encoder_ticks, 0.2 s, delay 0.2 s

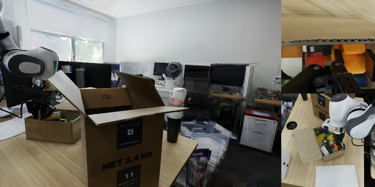R joints 13 4 8 -147 25 148 -30, 396 182 85, -11 20 -97, -49 84 23, 30. Camera 136 -593 382, 80 57 -20, 59 -81 5
2199,2099,2134,374,2329,3737,1709,30

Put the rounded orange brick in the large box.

2194,2034,2125,396,2293,3652,1744,0
